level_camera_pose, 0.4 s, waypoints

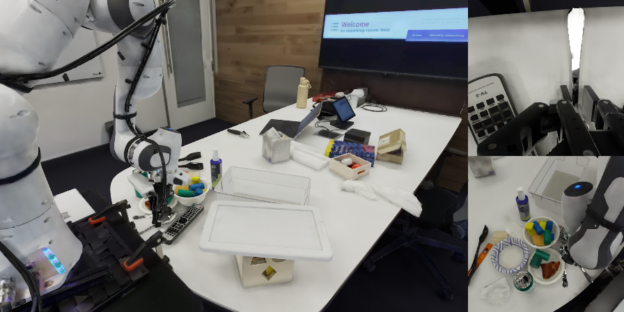R -286 618 718, -22 96 -19, -65 0 76, 20. Camera 635, 0 44 90, 100 1 0
R429654429478596481435500576020

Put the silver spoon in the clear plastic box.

R429655429478596481435500576020
